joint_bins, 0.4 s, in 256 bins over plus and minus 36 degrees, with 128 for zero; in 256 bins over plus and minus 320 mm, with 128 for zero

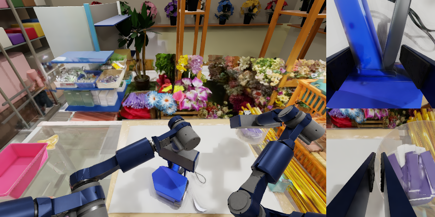R joints -59 121 130 -111 -16 83 -44, 664 -344 158, 66 0 -75, 0 -100 0, 7. L joints -132 -127 145 -48 -13 92 -33, 507 -51 44, 12 -6 -99, -50 -86 -1, 65. Torso joints 646. Base. Camera 111 1 659, 81 2 -58, 1 -100 -2

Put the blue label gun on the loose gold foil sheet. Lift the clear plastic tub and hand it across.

128 128 128 128 128 128 128 0 129 126 126 135 131 123 130 74 128 128 128 128
